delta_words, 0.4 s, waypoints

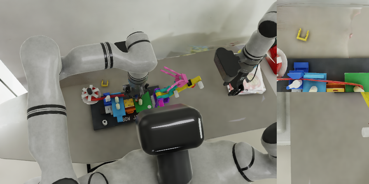R 326 737 415, 1 100 0, -22 0 98, 37. L -8 754 396, -3 99 17, 98 0 21, 13. Camera 870, 0 88 48, 100 0 0

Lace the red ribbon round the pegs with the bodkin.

R right 0 tipaway 0 close 1 L left 47 down 1 away 9 tipaway 0 close 13
